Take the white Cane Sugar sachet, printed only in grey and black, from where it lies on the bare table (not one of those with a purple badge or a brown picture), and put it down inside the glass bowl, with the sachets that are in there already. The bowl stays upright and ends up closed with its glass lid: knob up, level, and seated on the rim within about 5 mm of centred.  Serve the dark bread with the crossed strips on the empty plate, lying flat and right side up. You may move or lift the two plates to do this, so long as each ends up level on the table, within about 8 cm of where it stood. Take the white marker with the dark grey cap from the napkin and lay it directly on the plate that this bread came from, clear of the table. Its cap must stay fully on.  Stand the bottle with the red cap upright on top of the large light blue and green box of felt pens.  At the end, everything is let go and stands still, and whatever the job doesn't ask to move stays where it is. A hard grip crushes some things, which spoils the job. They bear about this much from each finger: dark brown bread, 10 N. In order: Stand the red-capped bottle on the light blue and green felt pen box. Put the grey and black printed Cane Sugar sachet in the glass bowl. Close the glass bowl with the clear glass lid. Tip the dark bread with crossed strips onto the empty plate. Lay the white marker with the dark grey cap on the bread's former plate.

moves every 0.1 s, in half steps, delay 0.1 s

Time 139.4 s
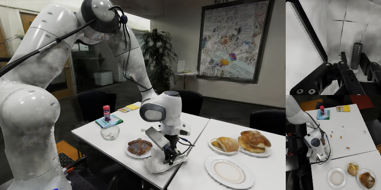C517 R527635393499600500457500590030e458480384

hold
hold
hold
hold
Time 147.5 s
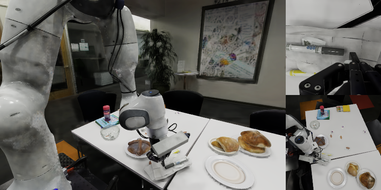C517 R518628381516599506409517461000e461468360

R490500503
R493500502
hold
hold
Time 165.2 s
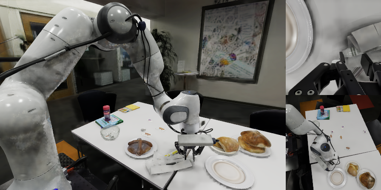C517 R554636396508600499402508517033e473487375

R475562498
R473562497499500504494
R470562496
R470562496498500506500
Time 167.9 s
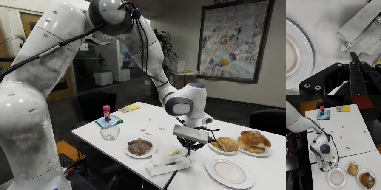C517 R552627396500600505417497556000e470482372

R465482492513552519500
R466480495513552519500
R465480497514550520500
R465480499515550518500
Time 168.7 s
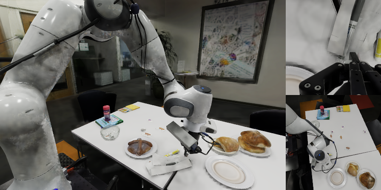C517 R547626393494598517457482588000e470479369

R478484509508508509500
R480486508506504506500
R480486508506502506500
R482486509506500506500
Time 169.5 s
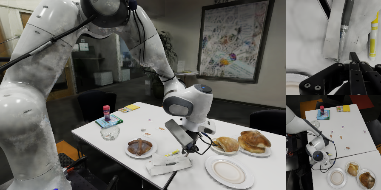C517 R545623394491597521463478590000e468477367

hold
R502504501
R504504501
R504504499
R504504499
R504504499
R504504499
R504504499
R504504499
R504504499
R504504499
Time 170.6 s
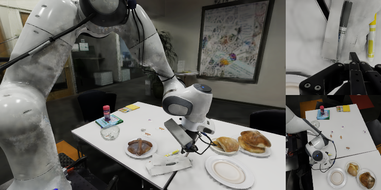C517 R544623394491597521462477590000e468477367

R504504499
R504504499
R504502499
R506502500
R504500499
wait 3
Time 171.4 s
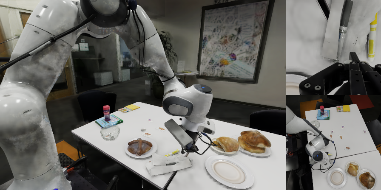C517 R544623394491597521462477590000e468477367

hold
R497516503500506500500
R494532506500512500500
R496538501500512500500
R498540495498510499500
R503528484498506499500
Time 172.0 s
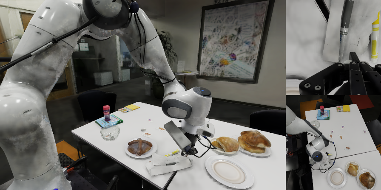C517 R544627394492597522466477591000e470479368

R510514476
R515506474
R516502472
R511500480
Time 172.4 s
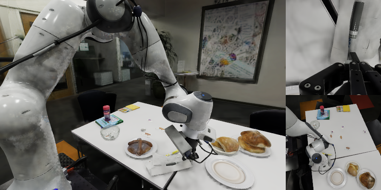C517 R545630390492598521468478592000e471480368

R507504485
R504506489
R504508489
R505510487
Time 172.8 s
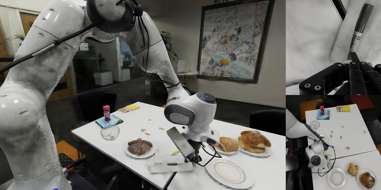C517 R547630387493598521468478592000e473481366

R505510487
R505510487
R503506492
R501504498
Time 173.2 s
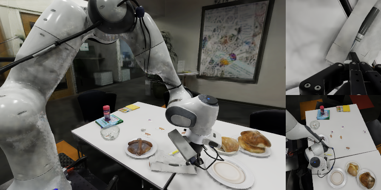C517 R548631384493598521468478592000e474482366

hold
R498500506
R498500506
R498500506
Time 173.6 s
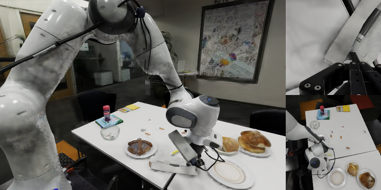C517 R548632384493598521468478592000e474482365

R498500506
hold
hold
hold
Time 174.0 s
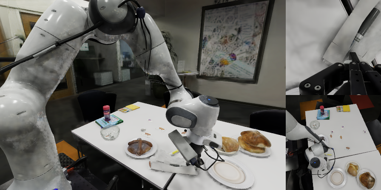C517 R548632384493598521468478592000e474482365

hold
hold
hold
hold
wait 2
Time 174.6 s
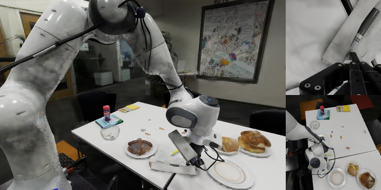C517 R548632384493597521468478592000e474482365

hold
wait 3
R500480500
R501460503
R489448502496512501540
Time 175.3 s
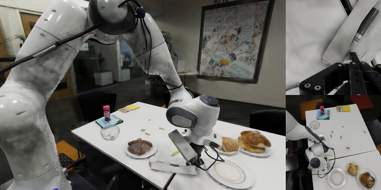C517 R548631385493597521468477592000e474482365

R473440499491522501540
R453448495485534501540
R434462490478540501540
R427474486475546498534
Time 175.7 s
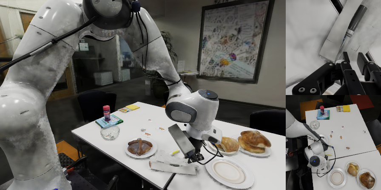C517 R547626386494598521478479595027e470478366

R428480482473548497524
R443482481480536495514
R451482481482532496500
R458480480483530494500
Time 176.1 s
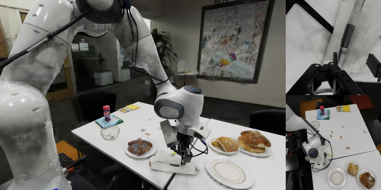C517 R539625386496599512498488599056e464475370

R463480479483528494500
R468480483485524495500
R468482487487520494500
R473482487489520494500
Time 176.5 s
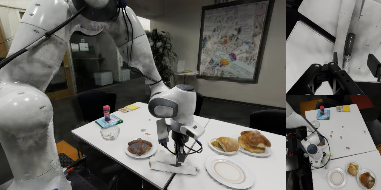C517 R535625384497600507510494599056e460473372

R473482487489520494500
R473482487489520494500
R474482489489518494500
R480482491494512494500
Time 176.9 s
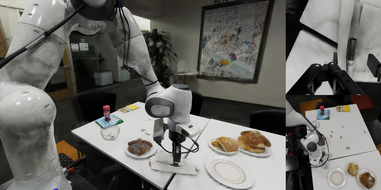C517 R532625383497600503519498598056e458473373

R485482493496508494500
R491482490496504494500
R492482491496504494500
R494482494496502494500
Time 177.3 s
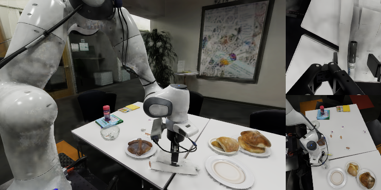C517 R530625383497600502521499598056e457472374

R493482496498502495500
R492484497
R492488497
R497492497
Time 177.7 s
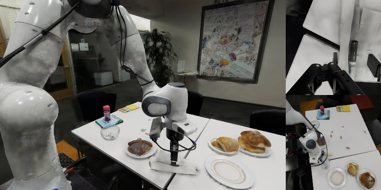C517 R530623383499600500522500598056e455471373

hold
hold
R503504499
R502504501
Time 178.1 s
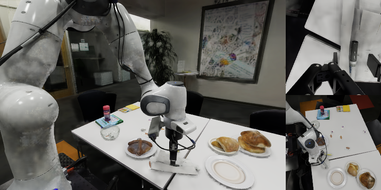C517 R529622382500600501523500597056e454470372

R502504501
R504504501
R504504501
R504504501
R504504501
R504504501
R504504501
R504504501
R504504501
R504504501
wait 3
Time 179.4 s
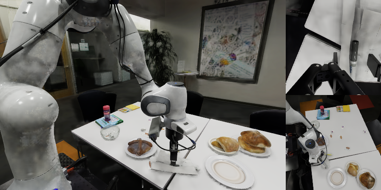C517 R530623382500600500522500597056e455470373

hold
hold
hold
R482516504511500498489
R467530510521500494489
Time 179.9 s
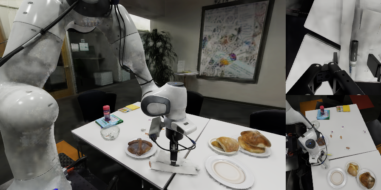C517 R530623383500600500522500597054e455471373

R465532505521500494492
R468534495516500495500
R475532494514500496500
R482524496510498497500
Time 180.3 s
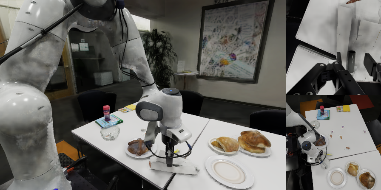C517 R526628385502599510523490597045e459471370

R487524494505498498500
R494524494
R495524496
R499518496
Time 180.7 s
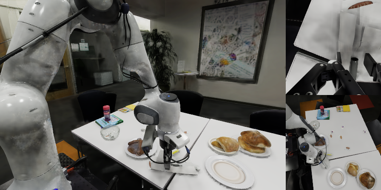C517 R524632385502599513523487596045e462473369

R501518496
R503518497
R505520498
R504522495
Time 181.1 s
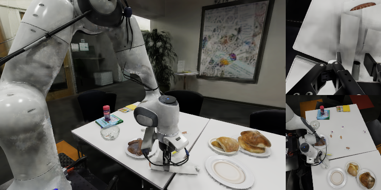C517 R523634385502599513523487596045e464475369

R504518495
R504512495
R504506495
R503502497
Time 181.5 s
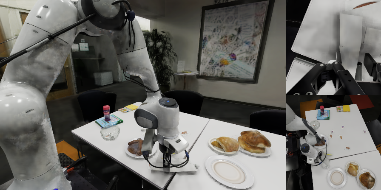C517 R523636385502599513523487596045e465476370

R503502497
R501502496
R501502496
R501502496
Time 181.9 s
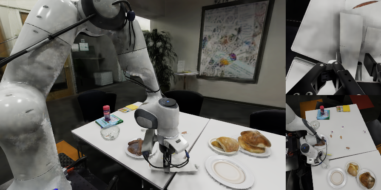C517 R524636384503599513522486596045e466476370

hold
hold
hold
hold
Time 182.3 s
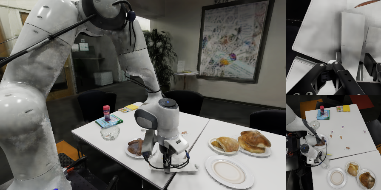C517 R524637384503599513522486597045e466476370

R500498500
R499496497
R498496495500500500492
R498494493500500500492
R496494492502500501490
R493490489
R493490489502500501494
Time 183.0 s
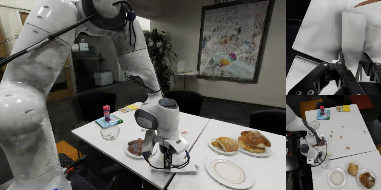C517 R524636384504599513522486597035e466476369

R491490490
R490490492
R489490494
R489490494
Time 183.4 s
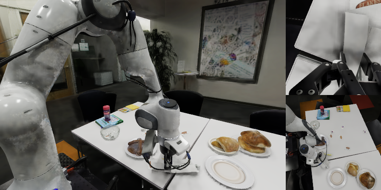C517 R524636383504599514522486596032e466476369

R489490496
R489490496
R489490496
R490490499
